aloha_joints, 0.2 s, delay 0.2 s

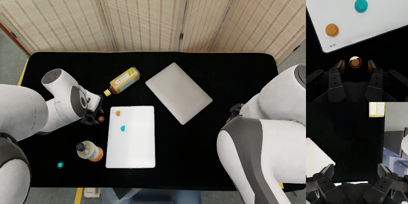R joints 0 -41 0 -155 1 113 45, 325 -247 297, -1 1 -100, -100 1 1, 85. L joints -1 16 5 -139 -22 149 85, 469 266 44, -6 -17 -98, -96 28 0, 47. Camera 183 -19 852, 41 3 -91, 3 -100 -2
[-0.026, 0.280, 0.088, -2.425, -0.382, 2.605, 1.476, 0.55, -0.006, -0.722, 0.004, -2.697, 0.019, 1.967, 0.786, 1.00]

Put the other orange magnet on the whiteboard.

[-0.020, 0.326, 0.076, -2.415, -0.407, 2.647, 1.500, 0.56, -0.006, -0.722, 0.004, -2.697, 0.019, 1.967, 0.786, 1.00]
